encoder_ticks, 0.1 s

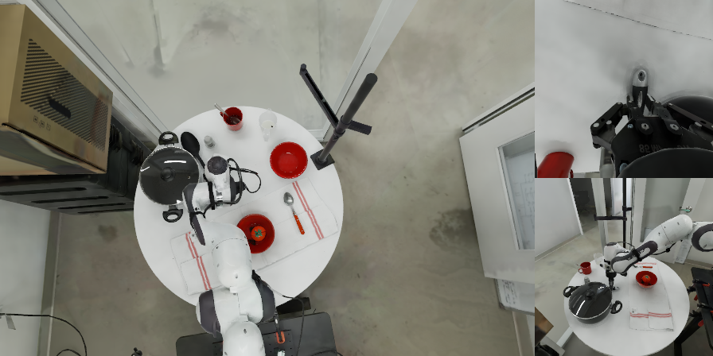R joints -6 75 13 -55 -4 130 -24, 768 55 18, 1 16 -99, -40 90 14, 30. Camera 470 -126 1424, 20 -3 -98, -16 -99 0
1983,2899,2192,1425,2006,3526,1778,30

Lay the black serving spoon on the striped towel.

1981,2893,2189,1417,2004,3536,1778,0
